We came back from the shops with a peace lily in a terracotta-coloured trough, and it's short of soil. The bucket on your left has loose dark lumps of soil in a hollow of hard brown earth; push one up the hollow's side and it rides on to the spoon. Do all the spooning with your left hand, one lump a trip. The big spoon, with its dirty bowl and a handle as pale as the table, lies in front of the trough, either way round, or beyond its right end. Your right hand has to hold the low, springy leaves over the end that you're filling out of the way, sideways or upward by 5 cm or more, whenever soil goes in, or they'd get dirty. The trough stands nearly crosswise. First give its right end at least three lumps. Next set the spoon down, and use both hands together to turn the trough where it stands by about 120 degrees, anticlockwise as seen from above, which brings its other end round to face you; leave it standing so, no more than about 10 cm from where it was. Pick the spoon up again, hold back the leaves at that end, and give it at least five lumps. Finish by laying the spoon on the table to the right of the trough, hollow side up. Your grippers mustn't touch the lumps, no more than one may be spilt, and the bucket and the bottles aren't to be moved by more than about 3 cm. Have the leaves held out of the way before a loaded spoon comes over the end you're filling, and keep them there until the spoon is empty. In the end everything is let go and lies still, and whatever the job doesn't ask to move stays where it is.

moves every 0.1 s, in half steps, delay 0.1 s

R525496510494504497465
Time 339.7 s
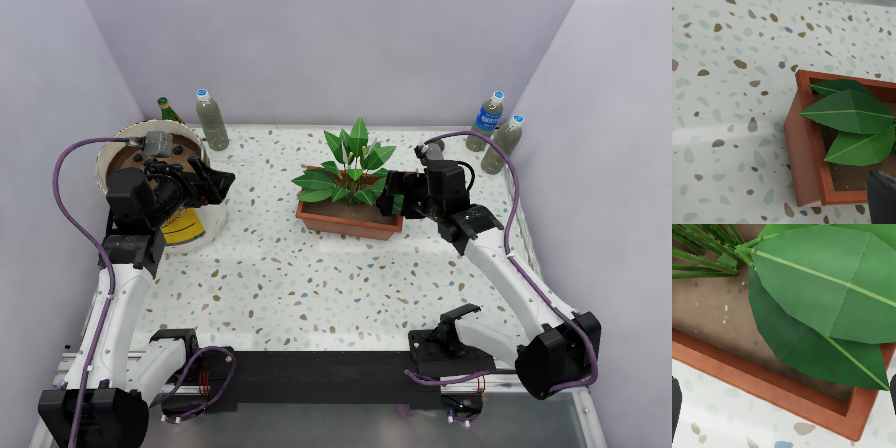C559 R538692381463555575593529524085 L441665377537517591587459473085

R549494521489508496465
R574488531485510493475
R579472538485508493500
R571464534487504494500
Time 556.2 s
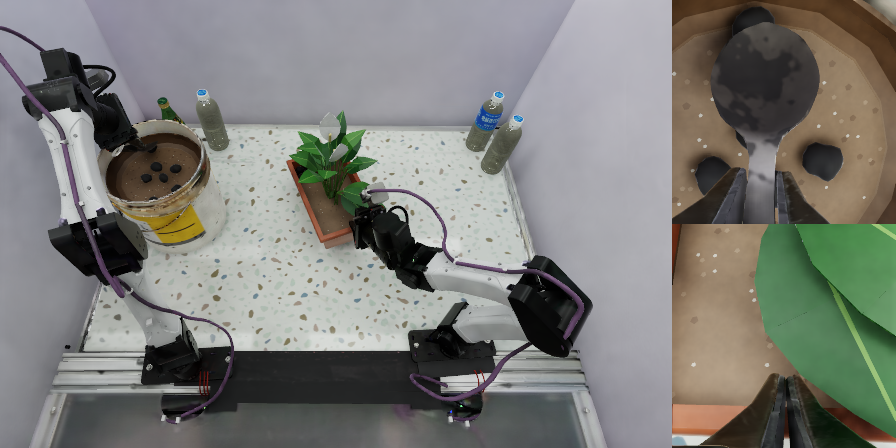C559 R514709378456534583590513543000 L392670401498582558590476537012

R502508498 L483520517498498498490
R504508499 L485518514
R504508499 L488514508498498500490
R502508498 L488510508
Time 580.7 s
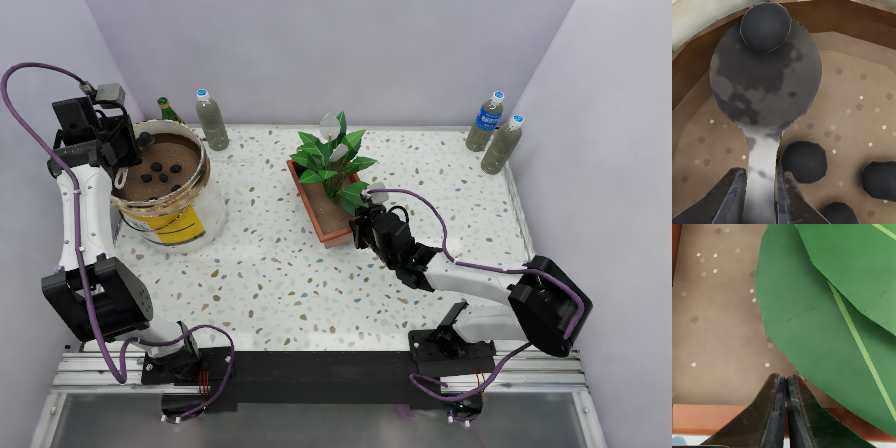C559 R514709378456534583589513543000 L391673398490557582599500513012

R502508498 L495504505519502507490
R502508498 L495498505513502504490
R502508498 L495492507510502504490
R502508498 L495498503
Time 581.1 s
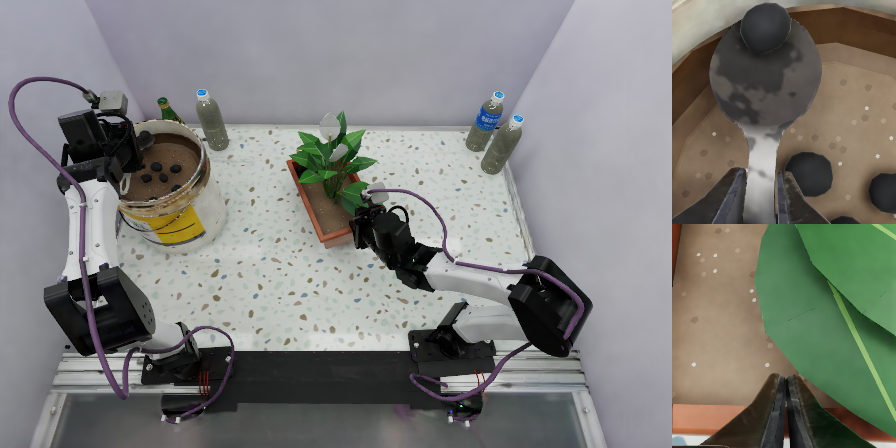C559 R514709378456534583589513543000 L391674399488549586599502512012

R502508498 L498506498
R502508498 L499510494
R502508498 L501510494
R502508498 L501506496
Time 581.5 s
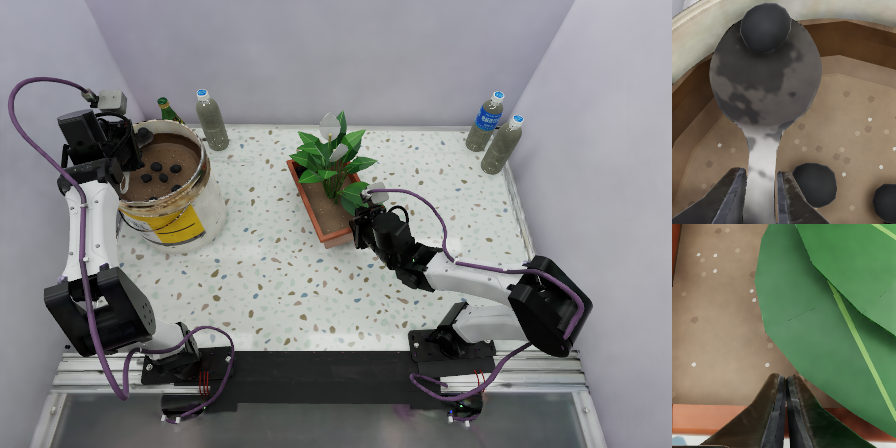C559 R514709378456534583589513543000 L390673399488547587599503512012

R502508498
R502508498
R502508498
R502508498
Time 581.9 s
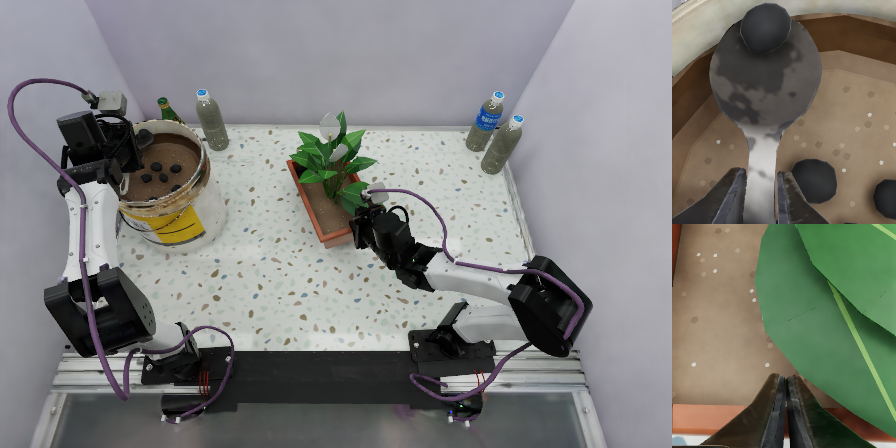C559 R514709378456534583589513543000 L390674399489547587599503512012

R502508498
R502508498
R502508498 L499490496504500499490
R502508498 L499478492508500499490
R502508498 L502466488514500500490
R502508498 L504454489518500501490
R502508498 L506442487522500502490
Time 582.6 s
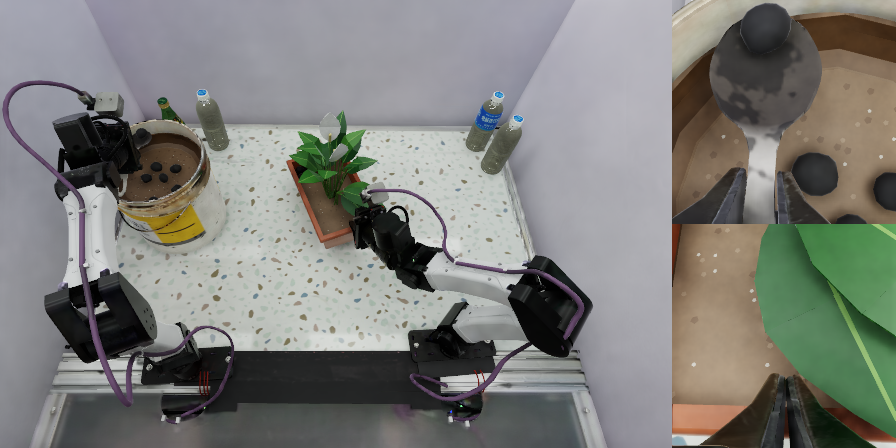C559 R514709378456534583589513543000 L390671397488544589599503512012

R502508498 L508432487524502500490
R502508498 L531446475522508500490
R502508498 L555462465519514497490
R502508498 L563482464513516496490
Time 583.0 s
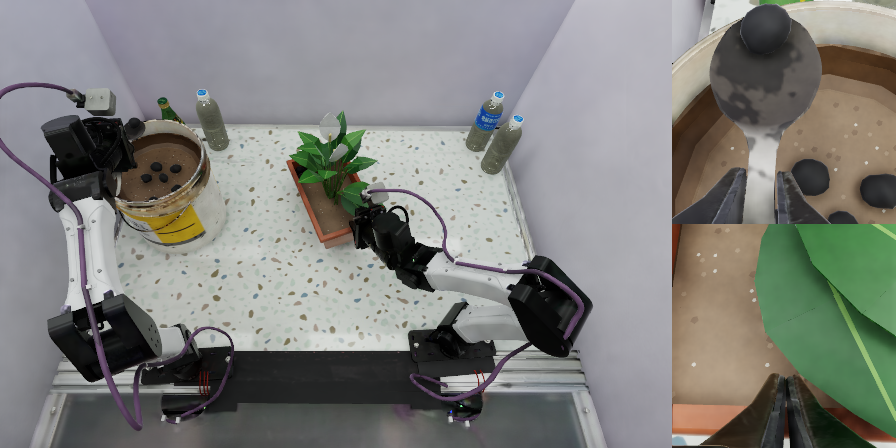C559 R514709378456534583589513543000 L392662393489534593599505510012

R502508498 L575492464509520493490
R502508498 L583500467507524493490
R502508498 L587508466505526493490
R502508498 L590510463503526492490
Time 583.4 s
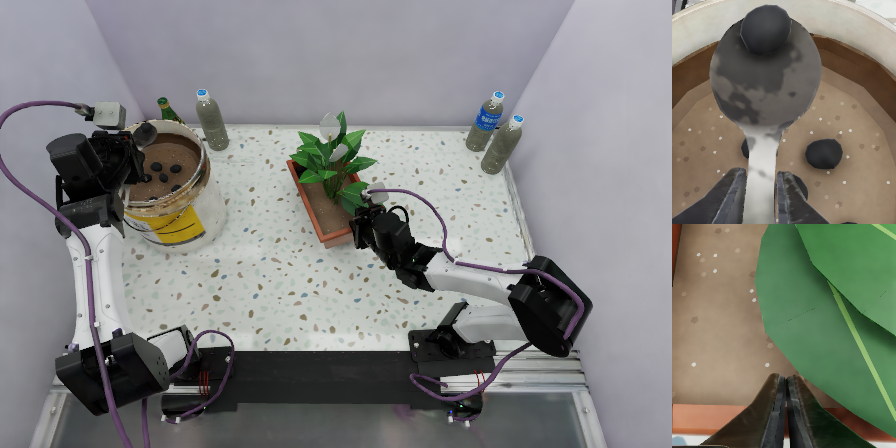C559 R514709378456534583589513543000 L402660386497528596600505501012

R502508498 L588508462503524492490
R502508498 L586510462501524492490
R502508498 L588516462499524492490
R502508498 L586522460497524491490
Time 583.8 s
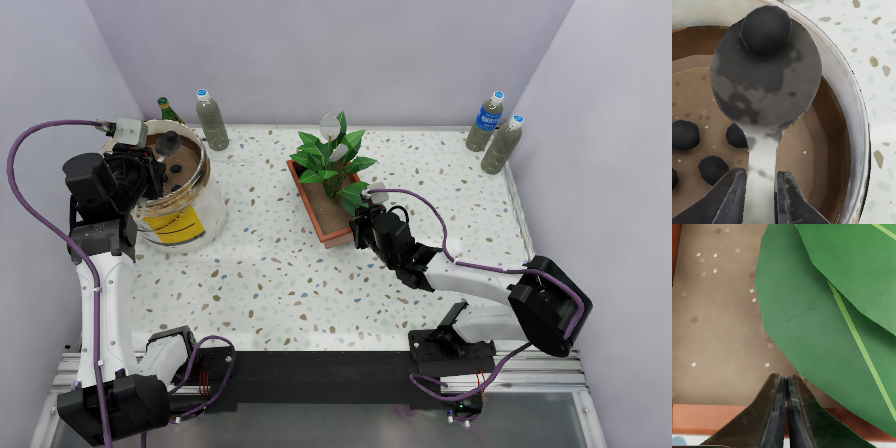C559 R514709378456534583589513543000 L415659379510522597599506489012

R502508498 L584528462495524491490
R502508498 L584534462493524493490
R502508498 L583540464491526494490
R502508498 L580544469491524494490
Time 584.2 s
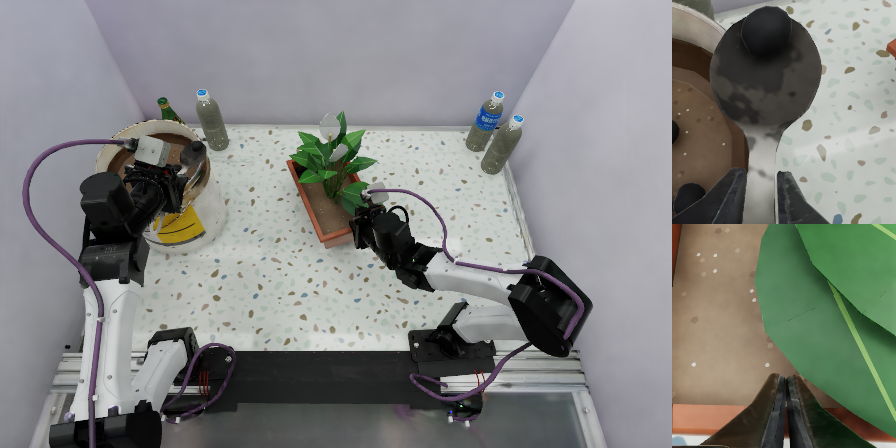C559 R514709378456534583589513543000 L428659372524518595596506475012

R502508498 L576552472489524496490
R502508498 L575558476488526498490
R502508498 L568554481490524500490
R502508498 L567556485491526503490
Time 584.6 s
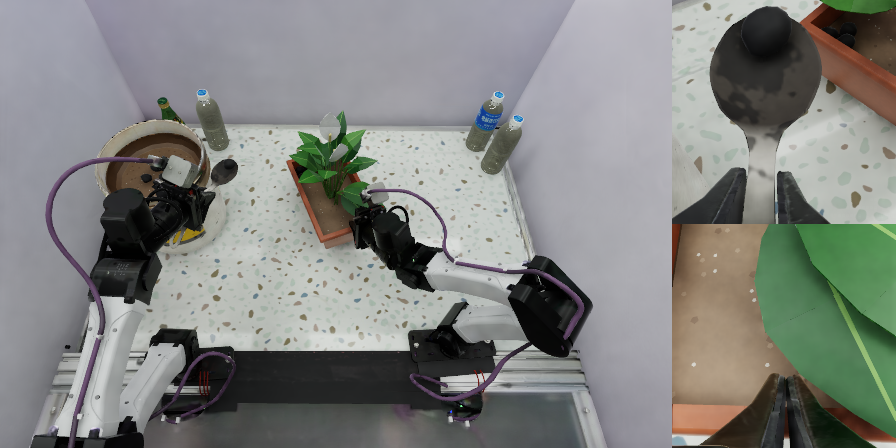C559 R514709378456534583589513543000 L442665366541519589590506458012

R502508498 L569554489495526505490
R502508498 L566550495497526506490
R502508498 L567554497499528508490
R502508498 L564554503501530508490
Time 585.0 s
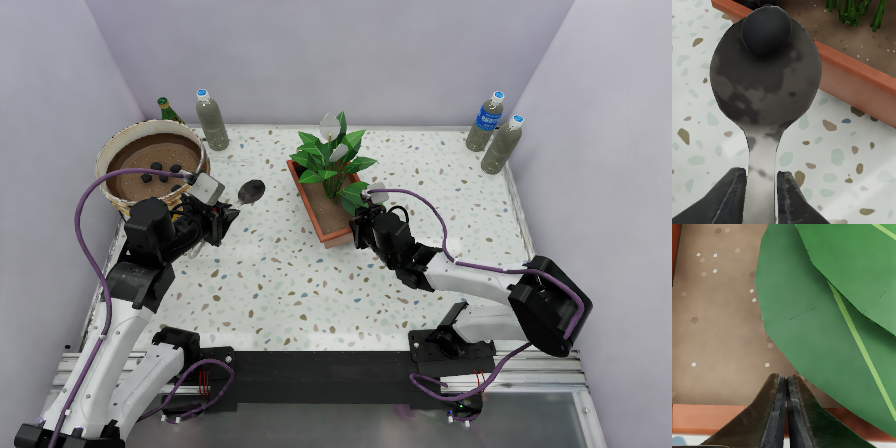C559 R514709378456534583589513543000 L453674361555523581582505443012

R502508498 L562554506501530508490
R502508498 L567556513500532512490
R502508498 L576558519502534514490
R502508498 L580554520504536515490
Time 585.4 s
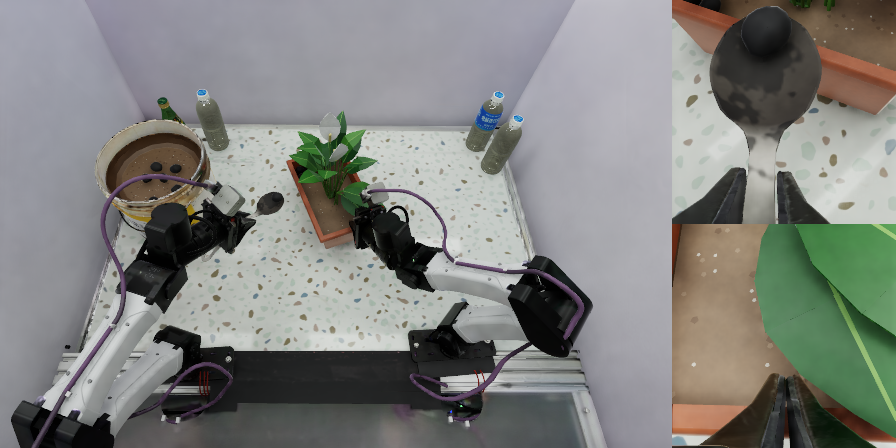C559 R514709378456534583589513543000 L461682361564526572573509432012

R502508498 L580550532505532519490
R502508498 L574542541507528519490
R502508498 L569528546511522520490
R502508498 L561514549516520525490
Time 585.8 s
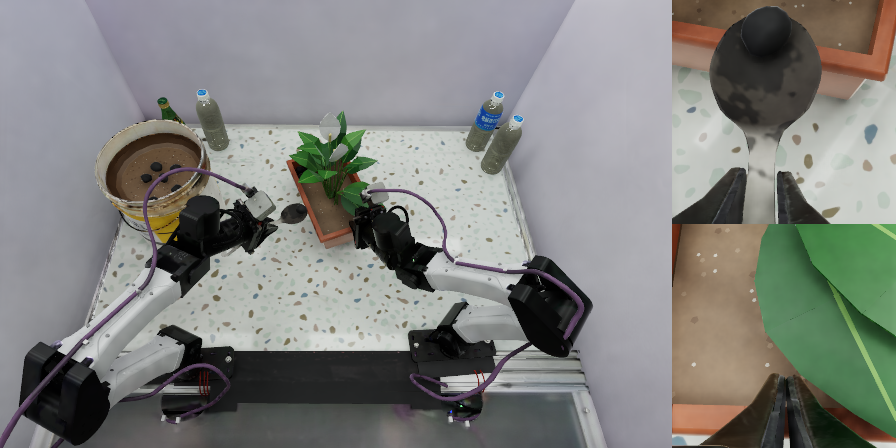C559 R514709378456534583589513543000 L472694364572535560560513421012

R502508498 L552492550524516526490
R502508498 L543480548526512525490
R502508498 L536488541526508529490
R502508498 L529498533523506532490
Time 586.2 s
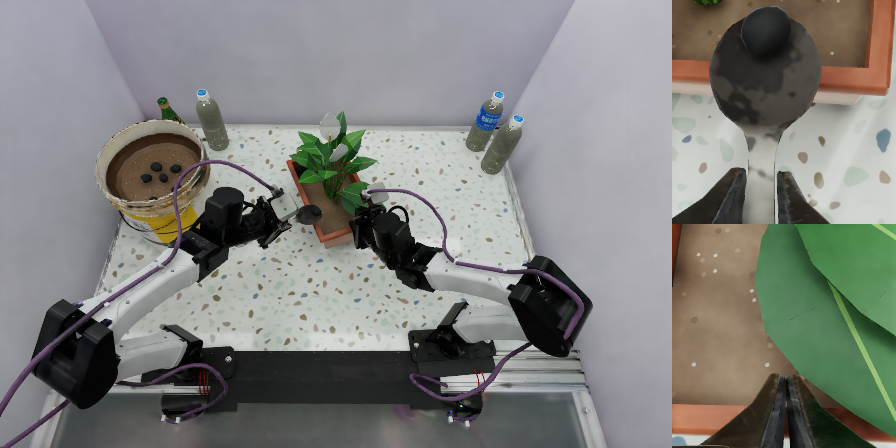C559 R514709378456534583589513543000 L479697369573541555549524416012

R502508498 L524502528521504532490
R502508498 L518506525521504534490
R502508498 L513510520521504534490
R502508498 L513512518518504536490
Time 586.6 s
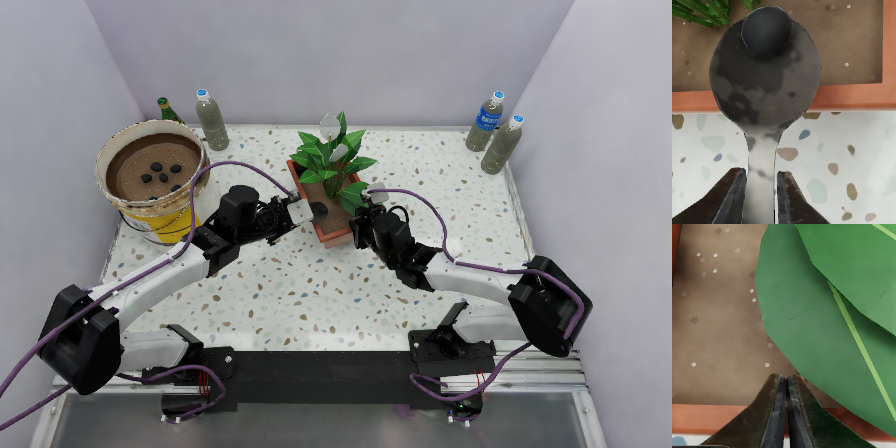C559 R514709378456534583589513543000 L483698371570544556541539418012

R502508498 L509510516513502529490
R502508498 L508506515519504532490
R502508498 L504502515527508533490
R502508498 L504500513534512538490
